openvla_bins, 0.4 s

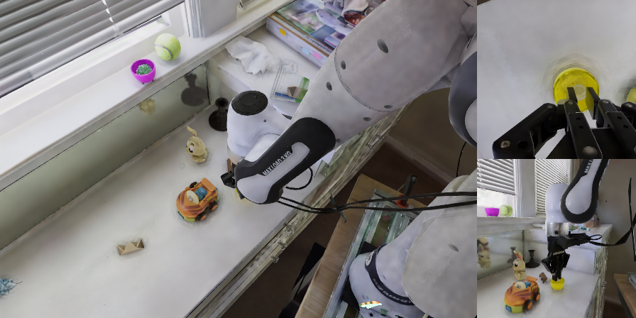R 17 72 864, -1 52 85, -90 37 -23, 19. Camera 828, 1 -52 -86

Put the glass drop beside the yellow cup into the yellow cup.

128 128 128 128 128 128 0
